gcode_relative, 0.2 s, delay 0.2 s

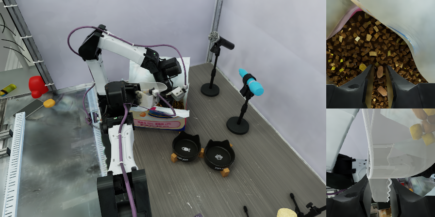R 84 117 315, 46 87 -19, 4 -23 -97, 26. L 276 132 114, 20 -51 -84, -92 -39 2, 16. Camera 8 -529 843, 24 65 -72, 94 -34 0

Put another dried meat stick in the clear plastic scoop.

T1 G91 G1 X0.0 Y0.0 Z0.0 A0.0 B0.0 C0.0 S0.0
T2 G91 G1 X-0.3 Y1.6 Z0.8 A0.0 B0.0 C0.0 S13.0
